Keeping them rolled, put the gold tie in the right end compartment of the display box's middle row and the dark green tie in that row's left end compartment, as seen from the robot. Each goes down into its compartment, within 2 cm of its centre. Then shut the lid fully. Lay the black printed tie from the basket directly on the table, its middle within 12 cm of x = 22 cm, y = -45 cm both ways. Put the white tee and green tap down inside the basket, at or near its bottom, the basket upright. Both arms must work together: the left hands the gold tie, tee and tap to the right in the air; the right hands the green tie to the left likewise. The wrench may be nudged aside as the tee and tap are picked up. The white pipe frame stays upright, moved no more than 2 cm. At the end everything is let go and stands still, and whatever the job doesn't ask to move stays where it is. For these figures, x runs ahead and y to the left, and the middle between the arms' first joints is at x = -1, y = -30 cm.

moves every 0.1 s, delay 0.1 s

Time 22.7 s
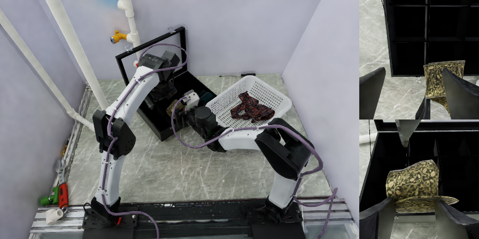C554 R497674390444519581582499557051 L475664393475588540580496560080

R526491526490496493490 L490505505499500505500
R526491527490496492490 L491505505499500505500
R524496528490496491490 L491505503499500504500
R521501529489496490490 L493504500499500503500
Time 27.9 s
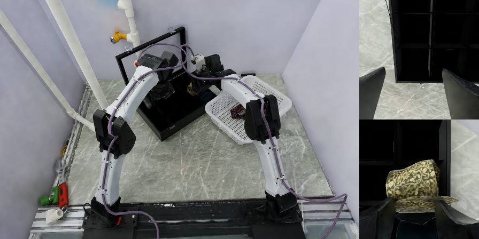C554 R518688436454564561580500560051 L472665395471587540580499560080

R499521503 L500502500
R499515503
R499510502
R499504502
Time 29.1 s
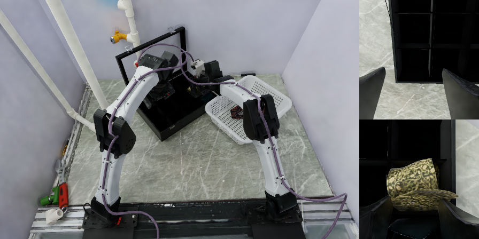C554 R518694437453562563580499560061 L472666395471587540580499560080

hold
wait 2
R501495499
R501491499
R501481499
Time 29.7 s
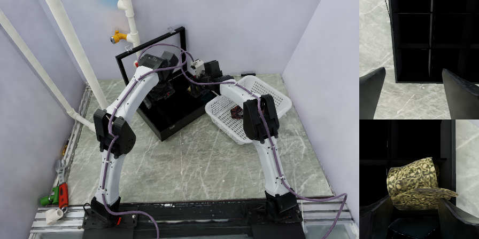C554 R518694437454563562580500560061 L472666395471587540580499560080

R500471500
R503465496499500499500
R507463492496500497500
R515472482491500494507
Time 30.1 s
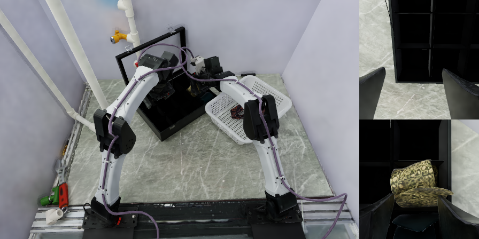C554 R518689437454564561580500560061 L472666395471587540580499560080

R519478476488500491507
R518490475488499491506
R519500475488499490506
R519506478489499491506
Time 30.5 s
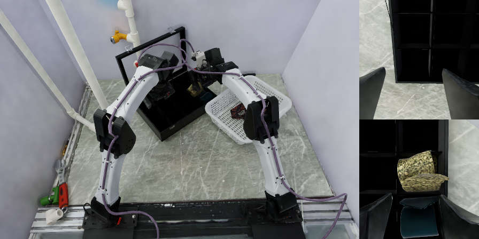C554 R521682433458571556580501560068 L472666395471587540580499560080

R518508481490499491505
R516506485492499493500
R514504489494498494500
R512506491496498495500
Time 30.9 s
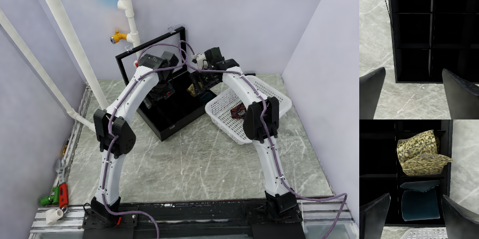C554 R524683428462579549580501560073 L472666395471587540580499560080

R511507493497498496500
R510508494497499496500
R510509494497499496500
R509509494497499496500
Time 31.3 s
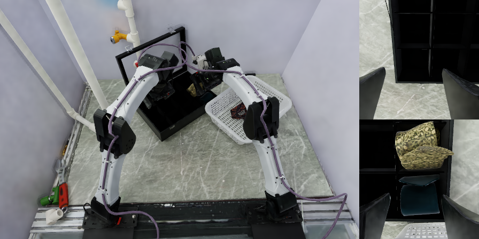C554 R525684426464581547580501560073 L472666395471587540580499560080

R508508495498499497500
R508508496498499497500
R507507496498499498500
R507505497
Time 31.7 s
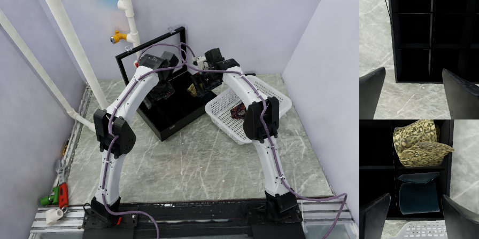C554 R526685426465582546580500560073 L472666395471587540580500560080

R506505497
R506504497
R504500498
R501497499
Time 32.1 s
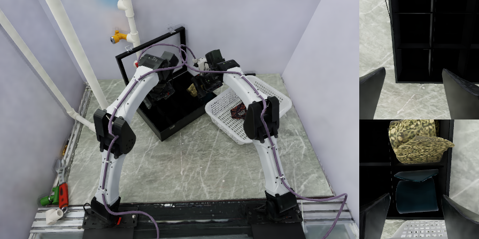C554 R528687425467583544580500560073 L472666395471587540580500560080

R499494500
R498492501
R498492501
R499492501
R499492501
R498492501
R499492501
R499492501
R499493501
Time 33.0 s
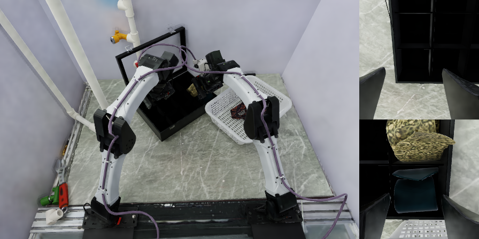C554 R528688425467584544580500560073 L472666395471587540580500560080

R499494501
R499497501
hold
R499501501
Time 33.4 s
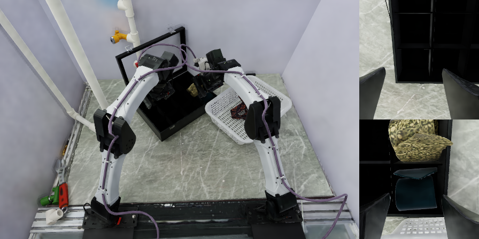C554 R528686425467583545580500560073 L472666395471587540580500560080

R499502501
hold
R499502501
R499507501
R499512501
R499512500
R500516498
R499513499
